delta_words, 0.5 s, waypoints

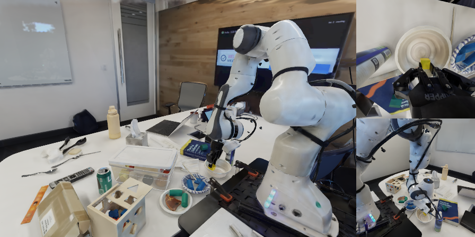R 221 582 865, -10 99 1, -71 -7 -70, 29. Camera 633, 1 33 94, 100 -4 0

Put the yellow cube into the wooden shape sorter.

R right 2 up 70 near 5 cw 2 close 29
